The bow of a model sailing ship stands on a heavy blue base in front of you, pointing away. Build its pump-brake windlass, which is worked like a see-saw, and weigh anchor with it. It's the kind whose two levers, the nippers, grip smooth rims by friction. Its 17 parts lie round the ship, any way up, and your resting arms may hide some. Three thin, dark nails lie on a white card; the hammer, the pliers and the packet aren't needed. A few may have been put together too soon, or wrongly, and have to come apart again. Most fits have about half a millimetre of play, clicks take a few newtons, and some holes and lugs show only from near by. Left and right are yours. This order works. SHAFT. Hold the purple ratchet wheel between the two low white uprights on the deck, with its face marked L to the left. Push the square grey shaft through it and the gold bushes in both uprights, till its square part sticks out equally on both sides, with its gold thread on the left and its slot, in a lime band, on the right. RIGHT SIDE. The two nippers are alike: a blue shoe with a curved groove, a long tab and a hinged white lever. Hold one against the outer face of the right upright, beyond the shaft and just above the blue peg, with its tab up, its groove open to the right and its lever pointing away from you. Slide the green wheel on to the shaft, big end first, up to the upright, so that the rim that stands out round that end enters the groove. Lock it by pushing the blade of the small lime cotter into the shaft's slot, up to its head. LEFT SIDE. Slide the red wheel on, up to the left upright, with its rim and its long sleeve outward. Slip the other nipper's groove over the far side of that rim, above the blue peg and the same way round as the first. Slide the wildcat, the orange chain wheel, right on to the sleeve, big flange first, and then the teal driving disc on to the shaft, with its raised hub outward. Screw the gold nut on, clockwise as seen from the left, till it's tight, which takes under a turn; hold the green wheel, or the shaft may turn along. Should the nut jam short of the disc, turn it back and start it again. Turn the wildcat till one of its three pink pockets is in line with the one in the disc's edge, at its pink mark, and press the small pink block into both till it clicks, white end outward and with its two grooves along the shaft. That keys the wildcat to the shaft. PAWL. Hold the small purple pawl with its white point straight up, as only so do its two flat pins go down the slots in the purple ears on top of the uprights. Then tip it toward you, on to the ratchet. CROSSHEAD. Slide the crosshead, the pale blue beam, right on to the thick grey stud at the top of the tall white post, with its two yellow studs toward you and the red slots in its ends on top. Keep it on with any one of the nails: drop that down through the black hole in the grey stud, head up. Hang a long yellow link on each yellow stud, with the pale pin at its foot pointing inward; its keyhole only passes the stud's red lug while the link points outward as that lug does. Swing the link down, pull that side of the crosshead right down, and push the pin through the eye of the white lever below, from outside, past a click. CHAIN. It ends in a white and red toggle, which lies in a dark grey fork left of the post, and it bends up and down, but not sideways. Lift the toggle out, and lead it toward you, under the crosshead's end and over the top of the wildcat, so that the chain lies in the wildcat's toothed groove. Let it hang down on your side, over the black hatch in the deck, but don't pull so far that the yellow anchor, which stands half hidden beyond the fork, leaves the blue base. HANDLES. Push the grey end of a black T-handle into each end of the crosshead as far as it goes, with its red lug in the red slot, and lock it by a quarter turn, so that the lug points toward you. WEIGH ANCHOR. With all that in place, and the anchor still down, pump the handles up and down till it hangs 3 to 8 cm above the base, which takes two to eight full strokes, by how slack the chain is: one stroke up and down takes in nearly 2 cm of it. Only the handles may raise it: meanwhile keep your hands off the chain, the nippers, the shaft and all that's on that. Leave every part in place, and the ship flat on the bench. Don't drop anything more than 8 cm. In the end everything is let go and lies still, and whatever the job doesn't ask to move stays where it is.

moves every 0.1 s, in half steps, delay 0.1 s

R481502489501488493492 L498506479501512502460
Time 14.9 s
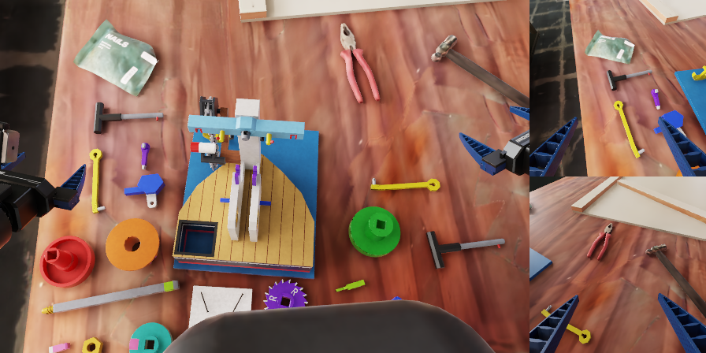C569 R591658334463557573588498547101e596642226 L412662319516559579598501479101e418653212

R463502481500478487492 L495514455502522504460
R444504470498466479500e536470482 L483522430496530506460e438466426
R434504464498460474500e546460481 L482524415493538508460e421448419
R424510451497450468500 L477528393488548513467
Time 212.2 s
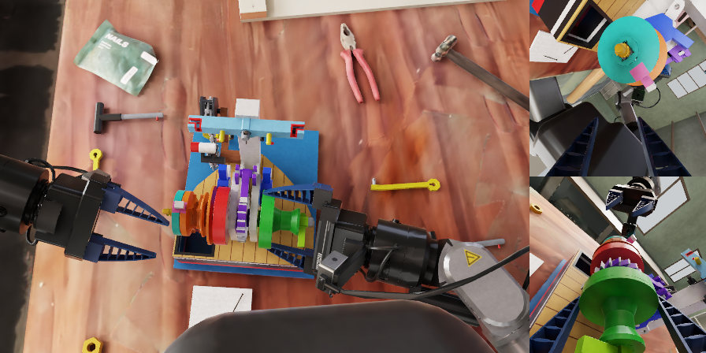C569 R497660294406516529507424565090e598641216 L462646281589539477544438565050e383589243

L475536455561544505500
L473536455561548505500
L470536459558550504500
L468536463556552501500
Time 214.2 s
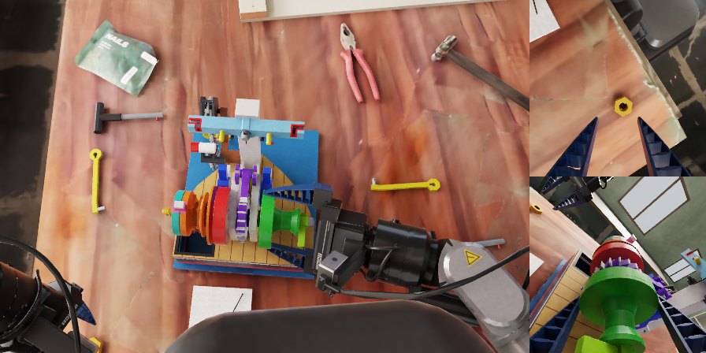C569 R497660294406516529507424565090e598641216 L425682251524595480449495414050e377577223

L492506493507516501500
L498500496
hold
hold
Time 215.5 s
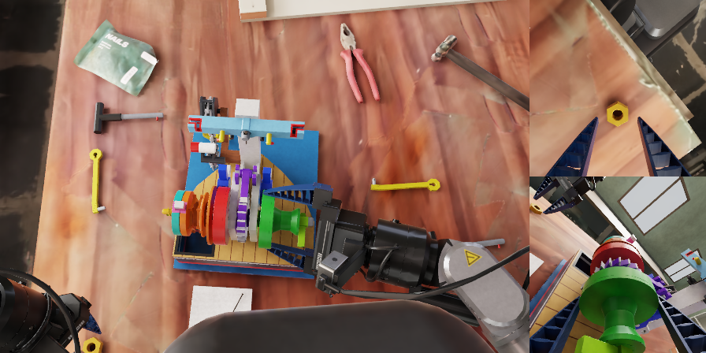C569 R497660294406516529507424565090e598641216 L425689248523596482441499419050e377580223

L502508499
L501508497
L501510497
L503512496
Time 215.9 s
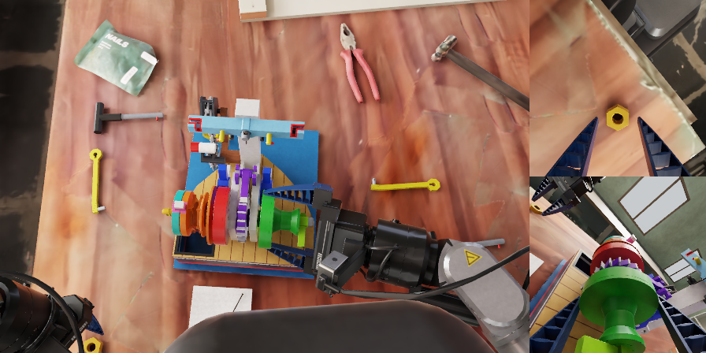C569 R497660294406516529507424565090e598641216 L426691248523596482441499419050e377581224

L504510498
L502506499
hold
L500500500500500500463
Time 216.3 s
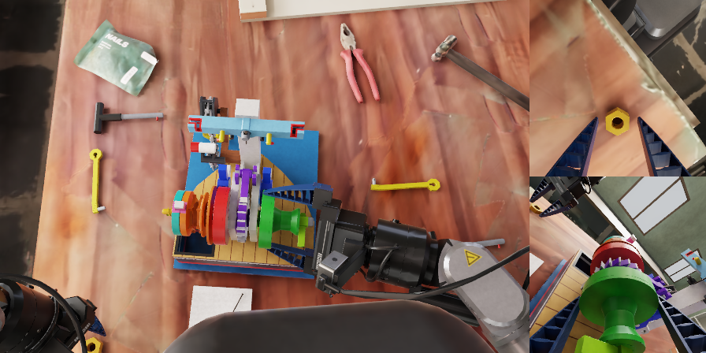C569 R497660294406516529507424565090e598641216 L426693248523596482441499419050e377583224

L500500500500500500464
L500500500500500500477
L500500500500500500486
L500500500500500500486
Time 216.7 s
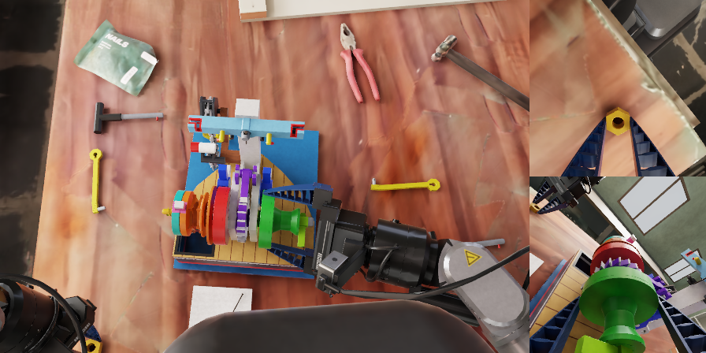C569 R497660294406516529507424565090e598641216 L426693248523596482441499419028e377581224

L500500500500500500486
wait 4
L500476500
L500452500
L502446508494488501490
L506452512487474502490
L511468521479458504490
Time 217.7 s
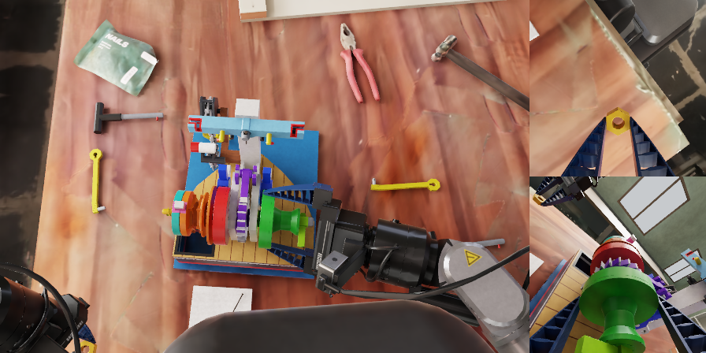C569 R497660294406516529507424565090e598641216 L427684247524595479447495415028e377578223

L517482525471446506490
L524488530467438506490
L525486532465434506490
L526486534465434506490
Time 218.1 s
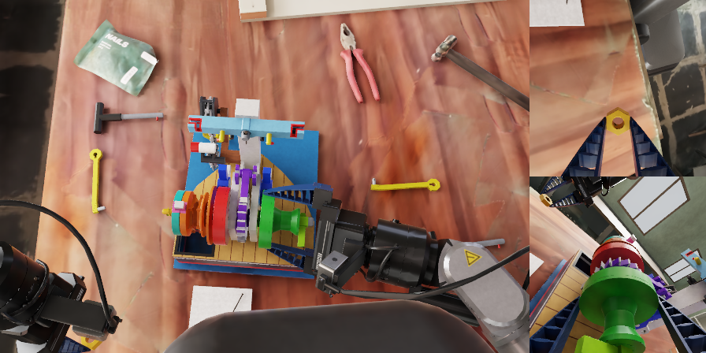C569 R497660294406516529507424565090e598641216 L430680251531590469487472405028e378583229

L528486533464436505490
L528486533462436506490
L526486534461436507490
L526486534460436505490e509532522
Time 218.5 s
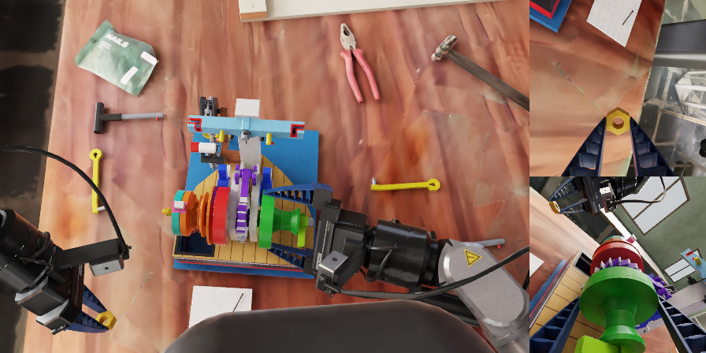C569 R497660294406516529507424565090e598641216 L436677258544582463533447422028e379588235

L526486534460436505490e508530516
L527486536457436504490
L525486537457438504490
L523486537455440505490
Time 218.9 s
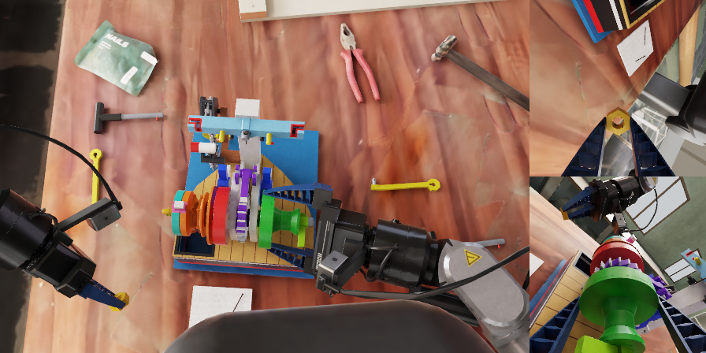C569 R497660294406516529507424565090e598641216 L442674265559572463564431466028e381594239

L523484537454440503490
L523482540453440501490
L519484542452442502490
L517484543449444501490
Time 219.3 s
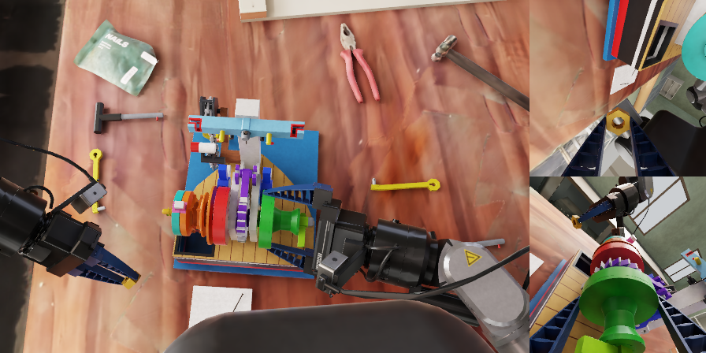C569 R497660294406516529507424565090e598641216 L447671273573562470568431523028e382597241

L516482546448446499490
L515480546447448498490
L513480547445448497490
L510480546444452495490
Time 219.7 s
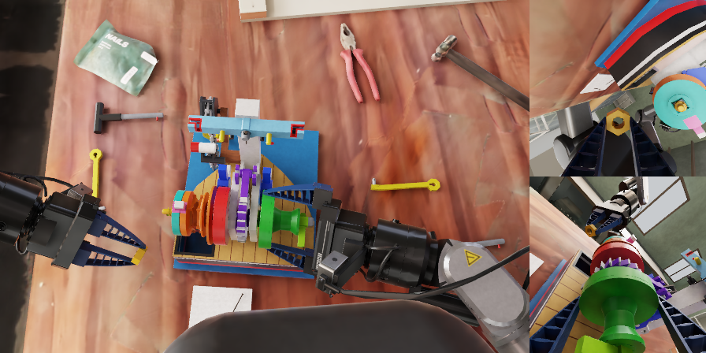C569 R497660294406516529507424565090e598641216 L450667282584551479548450572028e384599243

L508480547444456492490
L507480544445464490490
L505482540450470490490
L506486533456476489490
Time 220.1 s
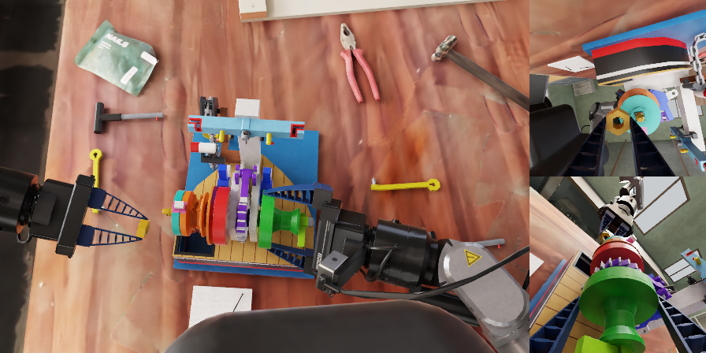C569 R497660294406516529507424565090e598641216 L452663292591539487520485597028e386603246

L506488526461482489490
L516492519470490490490
L524492512480494492490e516498523
L516494505491496496490e508490516
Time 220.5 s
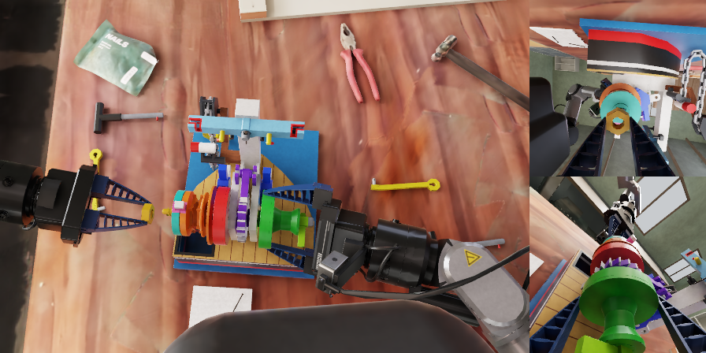C569 R497660294406516529507424565090e598641216 L454660297595528489508510599028e389606250

L504500500
hold
hold
hold
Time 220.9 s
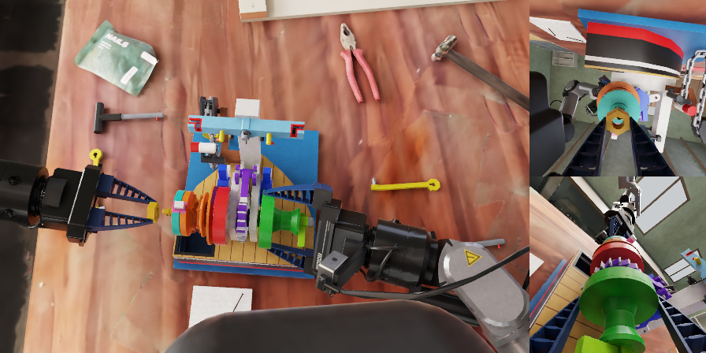C569 R497660294406516529507424565090e598641216 L456660297596527490507512599028e390605251

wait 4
L503500501
L507500501504500498490
L512500501
L511502499
L513500498e506486512
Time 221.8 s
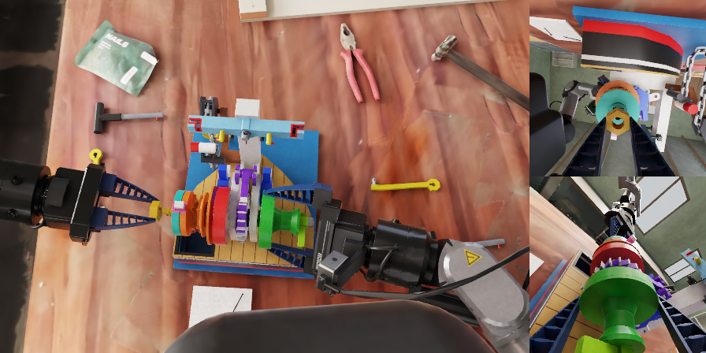C569 R497660294406516529507424565090e598641216 L457660297596527490507511599028e390605251

L510500497e507484514
L507502496
L508502498
L511500499
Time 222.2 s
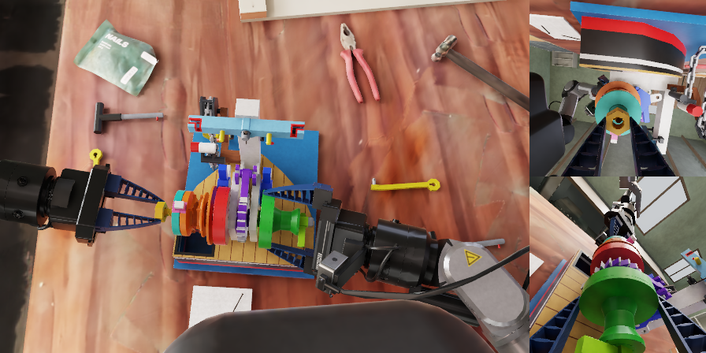C569 R497660294406516529507424565090e598641216 L459660297596527490507511599028e391602253

L507500501
L506500499e506488512
L508500498e507486514
L505502497
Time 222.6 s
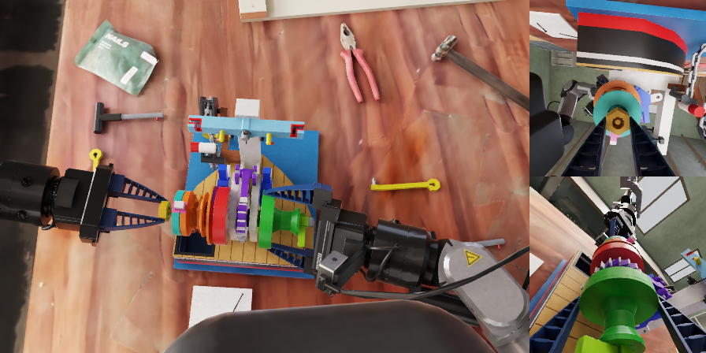C569 R497660294406516529507424565090e598641216 L460660297596526491507510599028e391601254

hold
hold
hold
L502502499511500499490
L502502499523500497490
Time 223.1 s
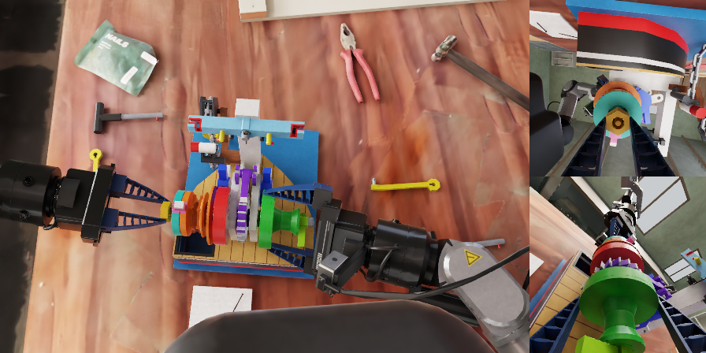C569 R497660294406516529507424565090e598641216 L461660297596527491508507599028e391601253

L502500499538500496490
L502500499550500497490
L500500500554498495490
L502500499554498495490
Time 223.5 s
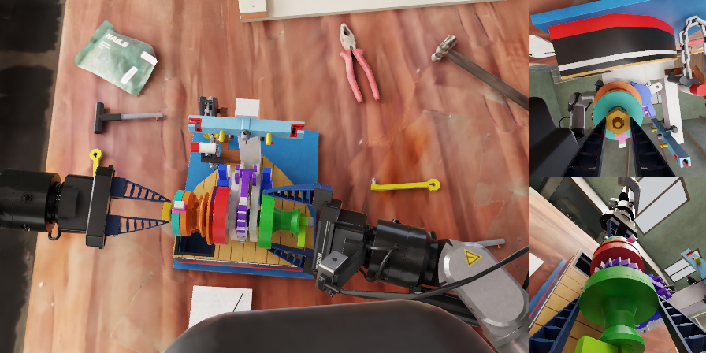C569 R497660294406516529507424565090e598641216 L461660297597526498508477597028e388601250

L502500499554498495490
L502500499553500493490
L502500499553500493490
L501500502553498493490
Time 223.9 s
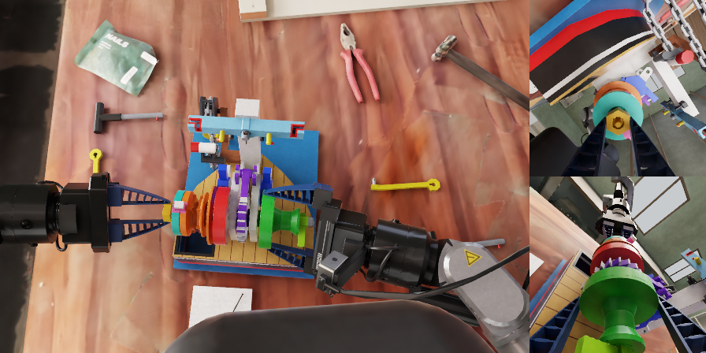C569 R497660294406516529507424565090e598641216 L462660297597521508506439579028e385603245

L501500502553498493490e494534471
L501500502553498493490e497538472
L501500502553498493490
L500500500554498495490
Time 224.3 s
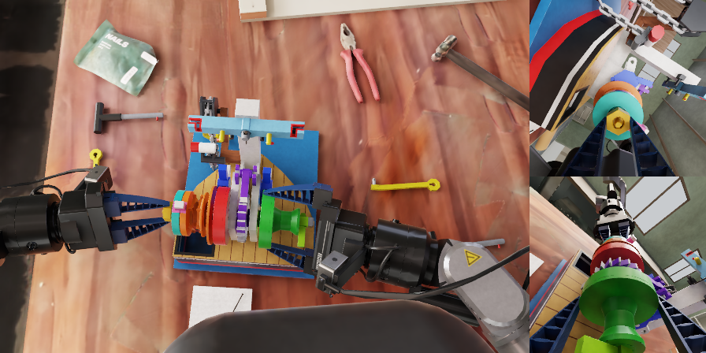C569 R497660294406516529507424565090e598641216 L462660297598512515503412548028e385610240

L498500501554498495490
L499498503553500493490
L499498503555500492490
L497498504555498492490e520546490
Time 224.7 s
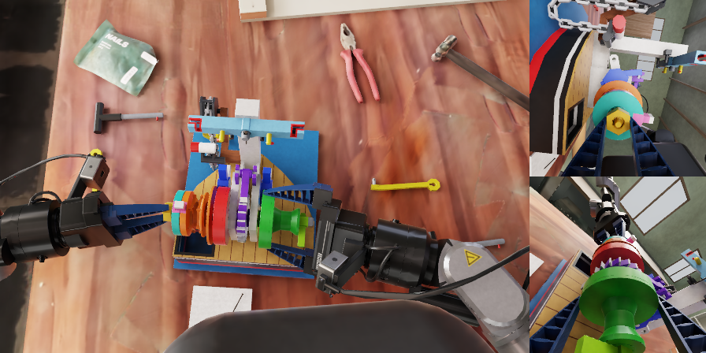C569 R497660294406516529507424565090e598641216 L462660296598501518500400508028e387617238

L497498504553498493490e523546493
L497498504555498494490
L497498504540498495490
L497498504522498495490
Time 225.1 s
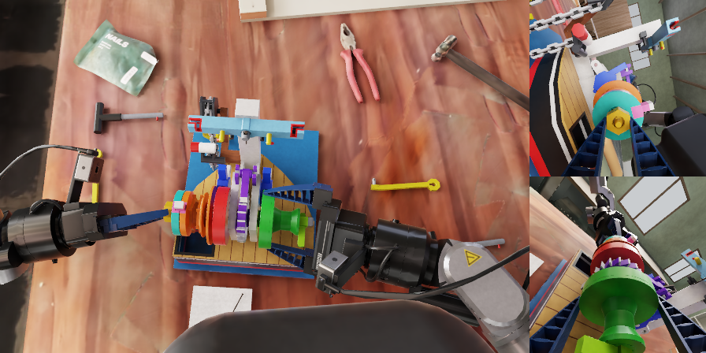C569 R497660294406516529507424565090e598641216 L462660296598490516495406467028e392625238

L497498504511500499490
L497498504
L497498504
L497498504
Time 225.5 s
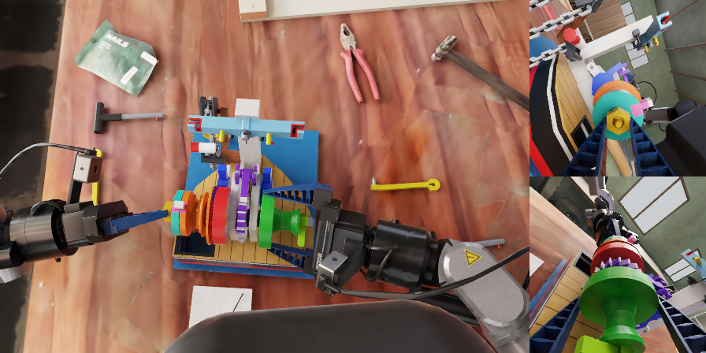C569 R497660294406516529507424565090e598641216 L462660296598488515495407463028e393627239

L497498504
L497498504
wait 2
L499498503500498500517
L499498503500498500517
L498498501500500500513
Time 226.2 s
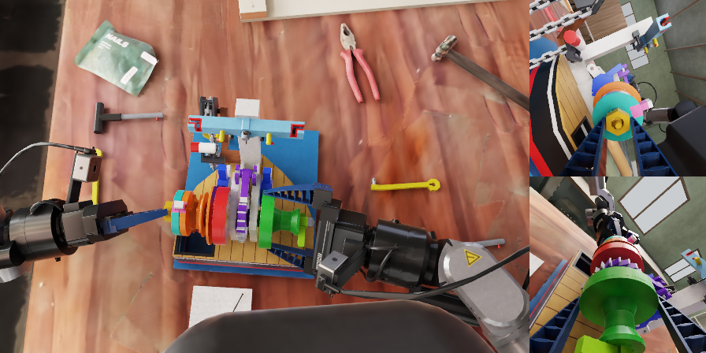C569 R497660294406516529507424565090e598641216 L462660297598488516495407462037e393627239

L501502497
hold
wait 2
L499502498476500501500
L500502500451500505500
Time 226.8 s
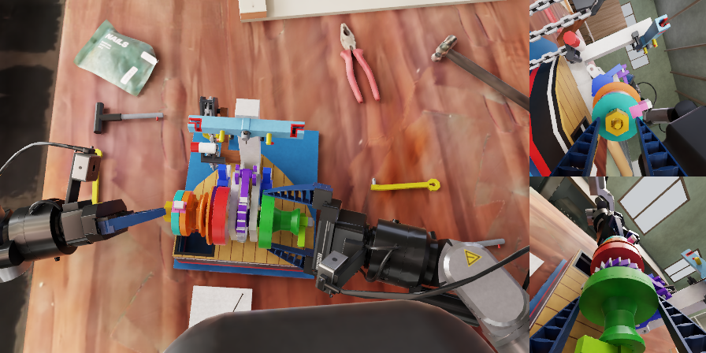C569 R497660294406516529507424565090e598641216 L462660297598489516495406466045e392625238

L499500498423500508500
L501498497403500509500
L499498498394500511500
L499498498387502512500
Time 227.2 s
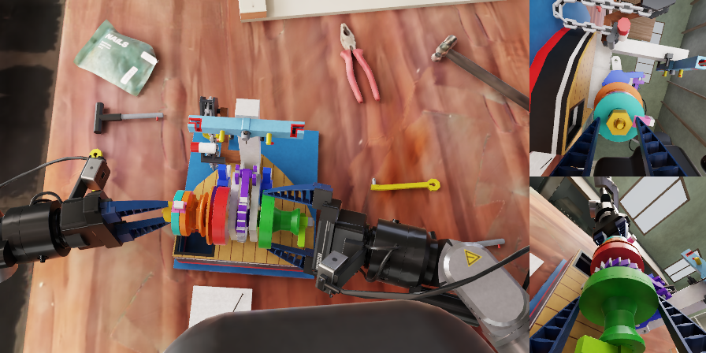C569 R497660294406516529507424565090e598641216 L462661297598506518500404528045e386616237

L500496500396502512500e493454522
L500498500437502509500e499478512
L499494503430500508500
L501496502402500510500
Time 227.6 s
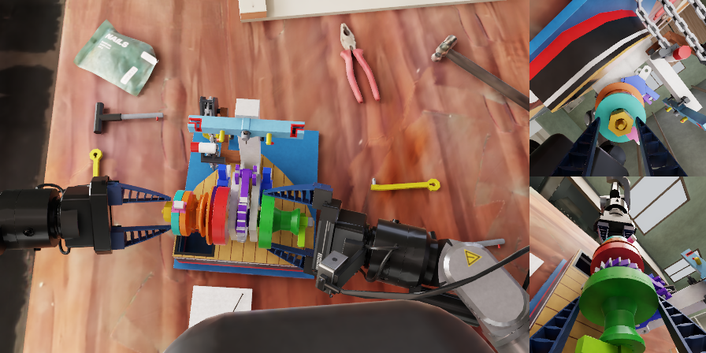C569 R497660294406516529507424565090e598641216 L462661296597522508506443582045e385607242

L500496504396502512500
L502498504420504509500
L500498504443502507500
L499500503471502504500
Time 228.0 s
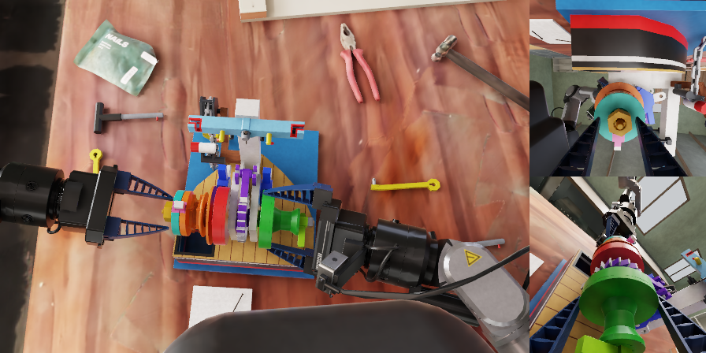C569 R497660294406516529507424565090e598641216 L462660296596528490508507599045e389604250

hold
L501498502500500500469
L500500500500500500469
L500500500500500500481
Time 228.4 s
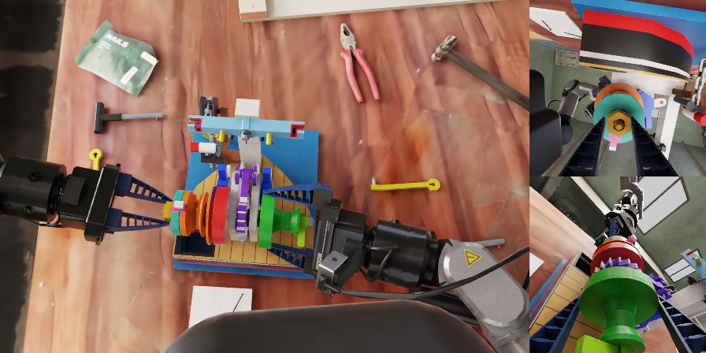C569 R497660294406516529507424565090e598641216 L462660296595528487509515598030e391604253

L500498500500500500486
L500500500500500500486
L500500500500500500486
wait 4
L500500500513500500490
L500500500526500498490
L500500500538498496490
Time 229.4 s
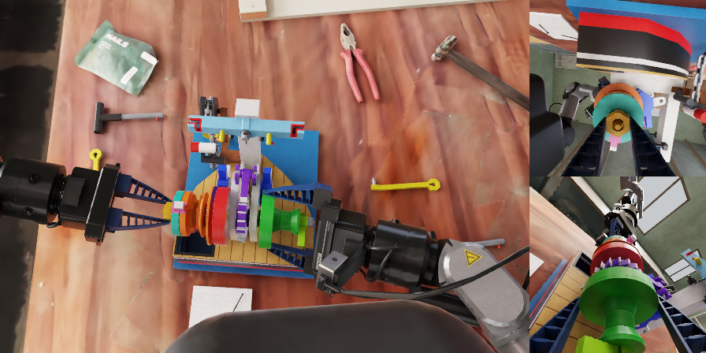C569 R497660294406516529507424565090e598641216 L462660296595529489509508599028e390604252

L500500500549498495490
L500500500554500495490
L500500500555500494490
L500500500554498495490
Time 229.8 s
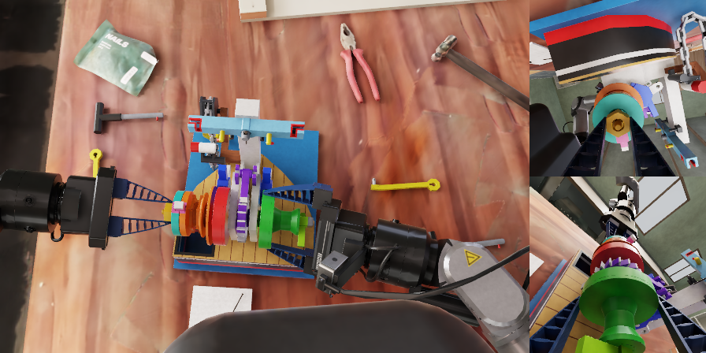C569 R497660294406516529507424565090e598641216 L462661297596528499509471595028e387604246

L500500500554498495490
L500500500554498495490
L500500500553498493490
L498500501553498493490
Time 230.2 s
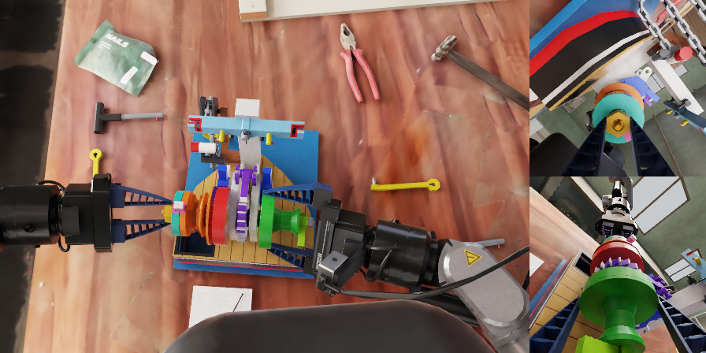C569 R497660294406516529507424565090e598641216 L462660297597522510508434575028e384607240

L498500501553498493490
L500500500554498495490
L498500501554498495490
L498500501553498493490
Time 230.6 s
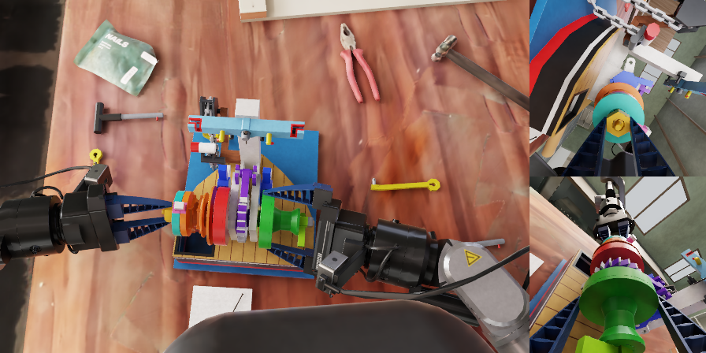C569 R497660294406516529507424565090e598641216 L463660297598513517504409542028e384613236

L498500501553498493490
L498500501545498495490
L498500501536498495490e514536488
L498500501534500496490e515536490
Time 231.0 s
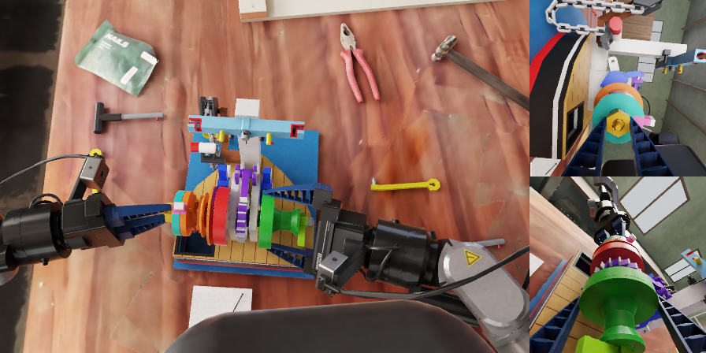C569 R497660294406516529507424565090e598641216 L463660297598502521501400507028e386619234

L498500501534500496490
L500500500500500500490
L500500500500500500490
L500500500509500500490
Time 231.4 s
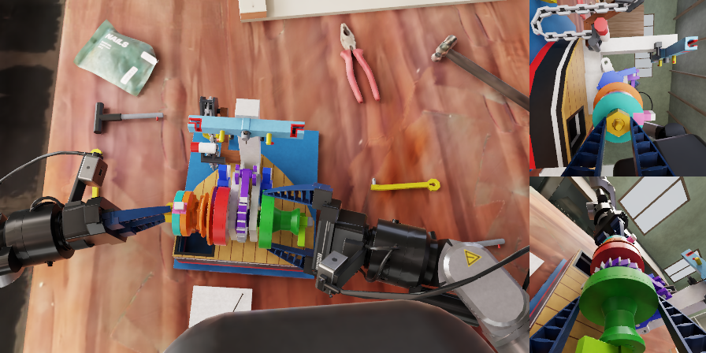C569 R497660294406516529506424564090e598641216 L463660297598498520499400494028e388624233

hold
hold
hold
L500500500509500500490
L500500500515500499490
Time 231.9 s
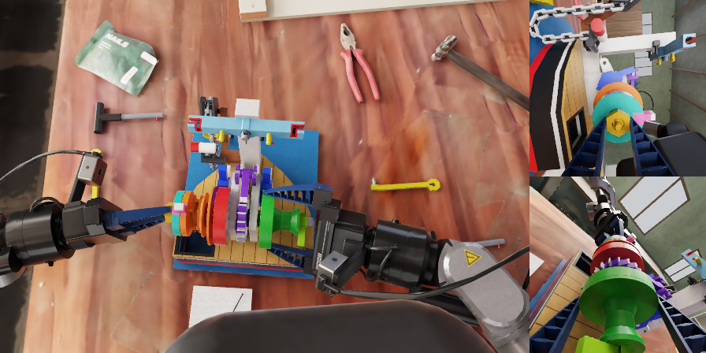C569 R497660294406516529506424564090e598641216 L463660297598497520499400490028e389624233

L500500500500500500490
L500500500500500500490
hold
hold
